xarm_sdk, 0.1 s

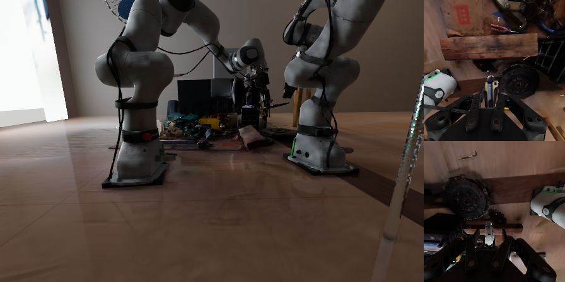R 304 -373 247, 3 31 -95, -99 15 1, 62. L 332 -277 196, -6 -26 -96, 98 -21 -1, 37. Camera -664 160 245, 97 -12 -23, -12 -99 0
right.set_servo_cartesian([304.2, -373.1, 246.9, 179.2, 17.9, -98.9])
right.set_gripper_position(591)
left.set_servo_cartesian([332.0, -277.5, 196.3, -179.6, 15.8, 77.9])
left.set_gripper_position(348)

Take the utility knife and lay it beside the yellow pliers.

right.set_servo_cartesian([312.7, -367.8, 236.1, 179.8, 16.0, -101.8])
right.set_gripper_position(587)
left.set_servo_cartesian([332.0, -277.5, 196.1, -179.5, 15.8, 77.9])
left.set_gripper_position(0)
